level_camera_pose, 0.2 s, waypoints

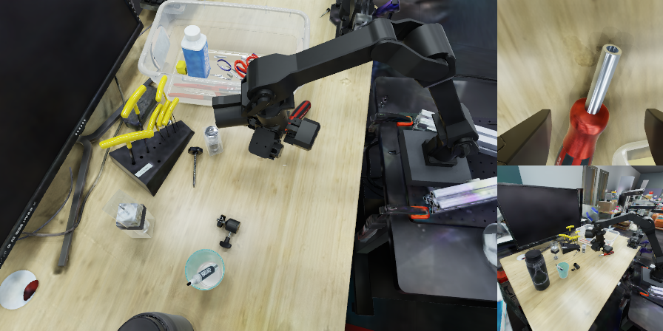R 75 639 419, 19 93 30, -89 4 45, 45. Camera 701, 0 89 45, 100 0 0
R519660355519593530411504545045

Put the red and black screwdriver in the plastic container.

R519661355520593530411505544045
